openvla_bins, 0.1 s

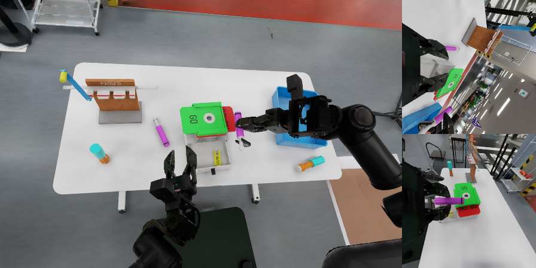R 133 -24 732, -67 9 74, 73 23 64, 24. L -71 54 729, -8 -76 65, 91 -32 -26, 47. Camera 850, 16 -39 -91

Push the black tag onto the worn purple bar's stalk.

133 126 131 129 130 127 0 125 125 129 127 127 128 130
